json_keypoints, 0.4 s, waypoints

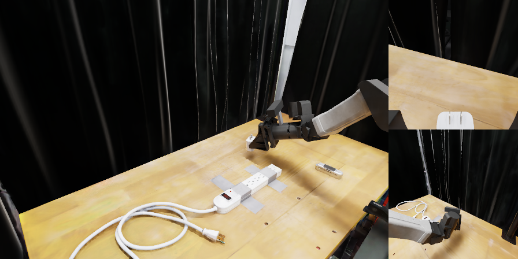R 626 -165 63, 89 28 -36, 31 -95 6, 39. Camera 153 521 543, 68 -57 -47, -64 -77 1
{"arm": {"points": [518.7, -198.3, 105.5, 616.6, -137.3, 61.2, 635.1, -193.0, 64.5]}}

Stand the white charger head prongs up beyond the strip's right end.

{"arm": {"points": [541.3, -211.0, 76.2, 649.5, -165.7, 48.8, 655.5, -184.7, 48.6]}}
